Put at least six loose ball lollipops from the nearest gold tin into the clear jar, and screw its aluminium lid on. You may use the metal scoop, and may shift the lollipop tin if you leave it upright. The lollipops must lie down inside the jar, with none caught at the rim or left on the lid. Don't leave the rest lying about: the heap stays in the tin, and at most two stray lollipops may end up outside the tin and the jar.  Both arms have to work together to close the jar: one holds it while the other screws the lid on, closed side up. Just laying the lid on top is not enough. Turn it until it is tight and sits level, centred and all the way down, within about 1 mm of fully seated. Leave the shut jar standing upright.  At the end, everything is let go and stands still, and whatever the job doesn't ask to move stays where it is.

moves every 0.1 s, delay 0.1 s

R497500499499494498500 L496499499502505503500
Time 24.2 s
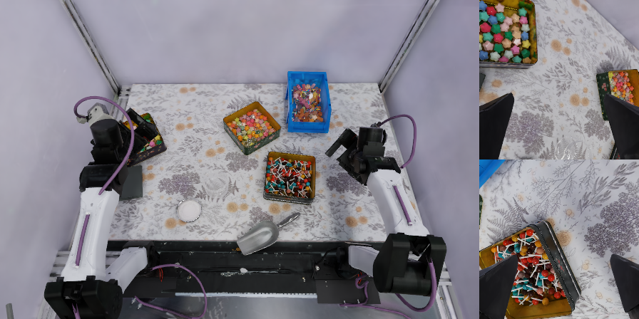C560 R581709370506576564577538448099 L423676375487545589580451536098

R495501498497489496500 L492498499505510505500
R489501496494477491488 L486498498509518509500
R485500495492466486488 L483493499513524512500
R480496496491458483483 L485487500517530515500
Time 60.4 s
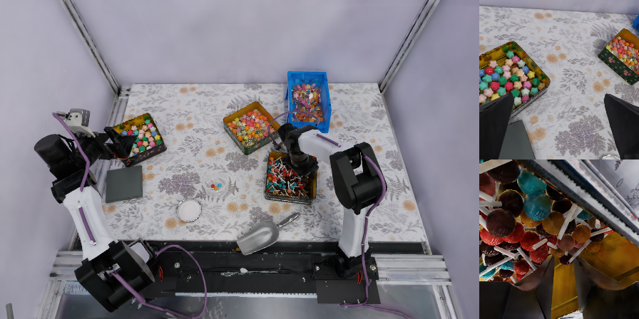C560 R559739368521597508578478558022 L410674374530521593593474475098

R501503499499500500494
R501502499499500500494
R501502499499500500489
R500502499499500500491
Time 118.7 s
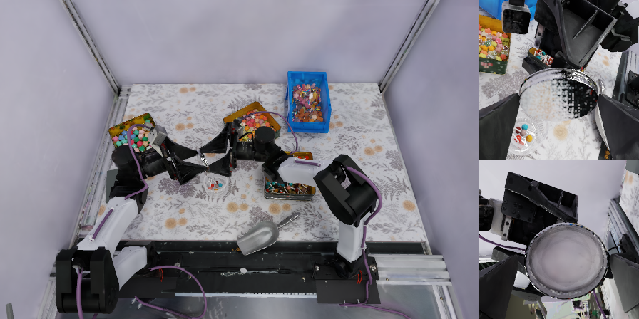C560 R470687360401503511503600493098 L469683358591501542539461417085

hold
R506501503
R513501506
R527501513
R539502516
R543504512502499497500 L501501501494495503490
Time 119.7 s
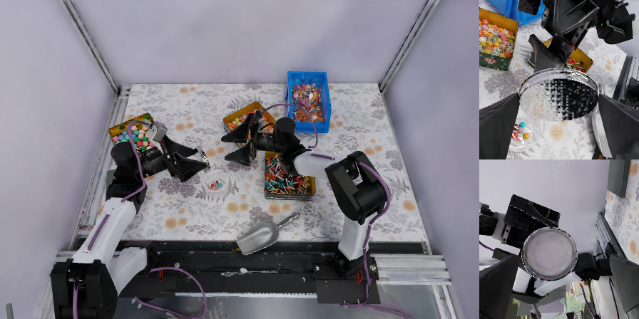C560 R487690370402508520509600501098 L471679358585510551550453427085

R514520474532519469500 L500537507449464518490
R511531474535523463500 L495544506446461520490
R512541477536527460500 L493547505444459521490
R510546480536530458500 L491545502445458521490
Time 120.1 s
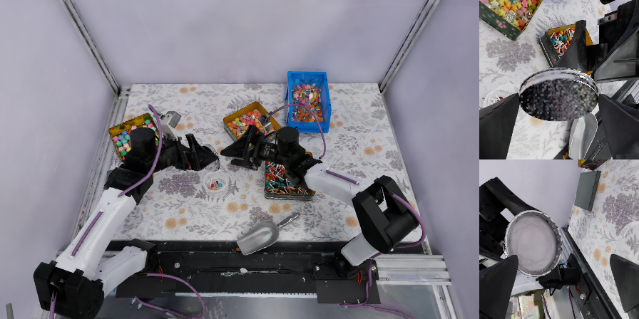C560 R489690364413521545537588529098 L474683360565547560573440468085

R504545473537528458500 L492538501448458521490
R491541460537525457500 L494528504453458520490
R482536451537521458500 L501516509458458517490
R475532447535517460500 L509506517466458514490
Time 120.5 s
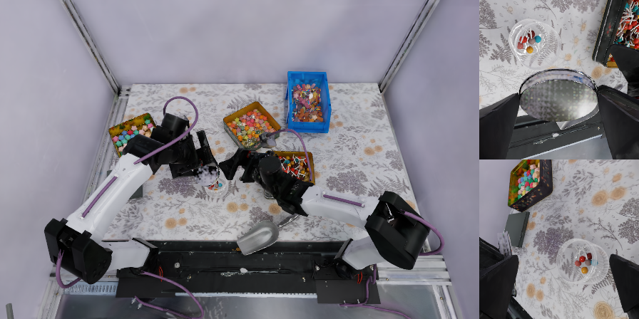C560 R492699362445527579575558533097 L470695355530588537590461520085

R470532445533514462500 L516500527472457511490
R469537451526509465500 L525499536484460505490
R468541458520504468500 L534500541493463500490
R467542472513497479500 L539511535500470492490
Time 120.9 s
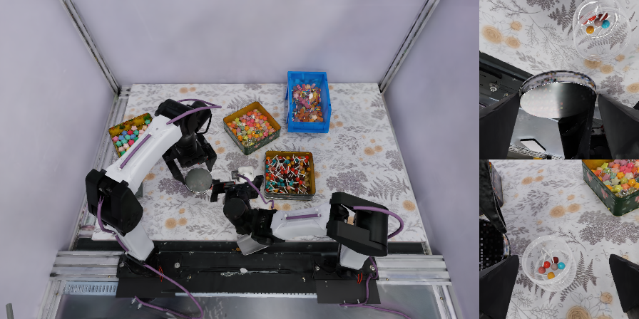C560 R486714349474516595597506525097 L467697357496600505580501560075

R473523495511500495500 L528527515494479495500
R491513516509505502500 L511540496490488501500
R500500500500500500500 L500500500500500500500
R500500500500500500500 L500500500500500500500
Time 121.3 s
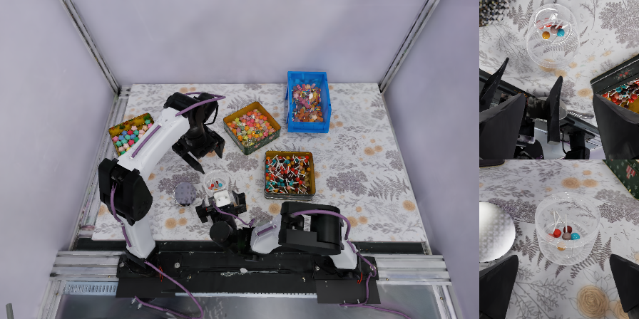C560 R479725347472511595596496528098 L474702363502600503569497572074

R499494495 L500493501
R499496498 L499501495
R499498496 L498503493497501502500
R498498496 L497503493498501502500
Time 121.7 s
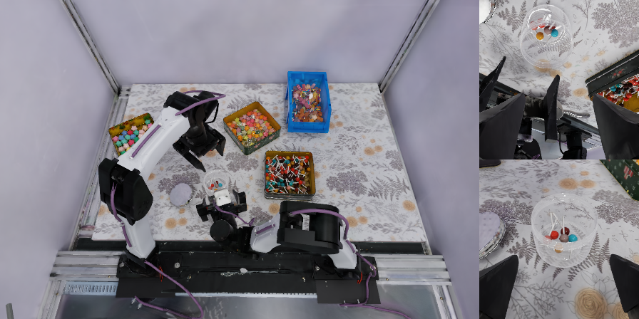C560 R479723347472511595596497528098 L475700364503600507569493572074

R498498496 L497503493498501502500
R498498495 L497503493498501502500
R499498496 L498503493498501502500
R499498497 L498503493497501502500
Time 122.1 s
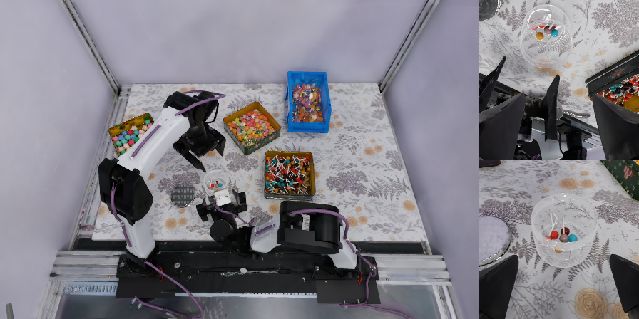C560 R479723347472511595596497528098 L475700364503600507569493572074

R500498498 L498503494
R500498498 L497502495
R500498499 L497502496
R500498500 L498501497
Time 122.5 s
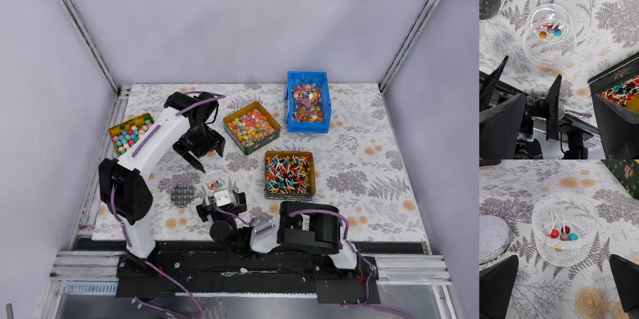C560 R479724347472512595596496529098 L474700363502600505569495572074

R500497500
R500498500
hold
hold
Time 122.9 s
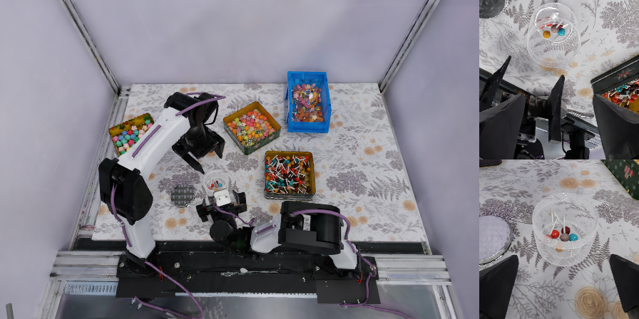C560 R479723347472512595596497529098 L474701363502600504569496572074

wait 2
R499503502502501502500 L488505497500500500505
R497505505503503503500 L476509492499499501505
R497505505503503503500 L456516485498499501513
R498508504502503501500 L441517484499498501510
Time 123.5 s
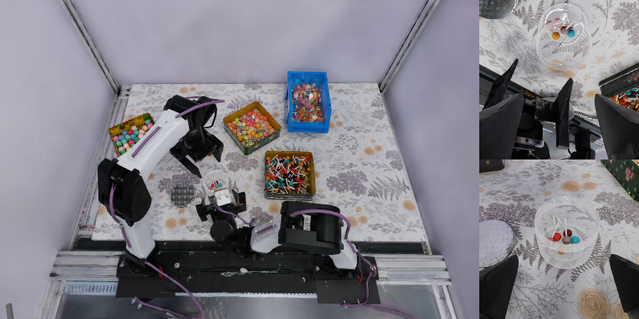C560 R478722347472510595596500528098 L468704359499600499570501572080

R500507503 L435518485500499500515
R500504503 L437520486501500500509
R500505503 L453525491502502500509
R500505502 L466531496502503500500
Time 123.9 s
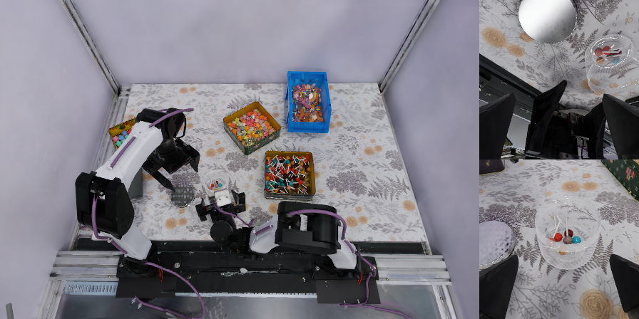C560 R478723347472509596596500528098 L448710351498600494566505575096

R500505502 L482537502503504500500
R501505501 L491543508504503500500
R501503501 L496540511505502500500
L498536513506501499500
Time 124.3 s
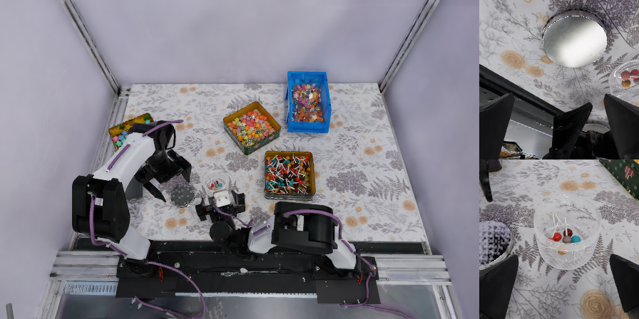C560 R478724348474509596596499526098 L443720348498600492568507573098

L499524514505500500500
L499516513504499500500
L499510511
L498508508
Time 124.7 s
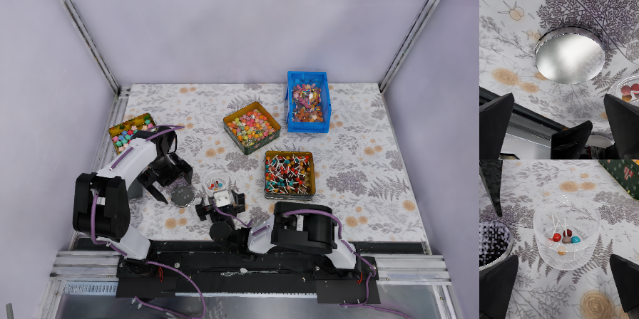C560 R478724348474508596597499526098 L444726350499600497569503572098

L498507505
L498507504
L498506503
L498504502
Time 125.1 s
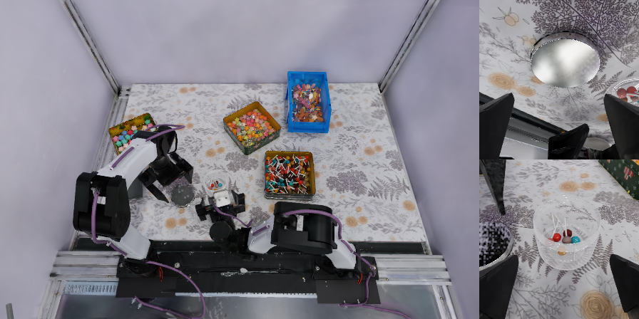C560 R478724348474508596597499526098 L444727351499600497569503572098

L499502501
hold
hold
hold
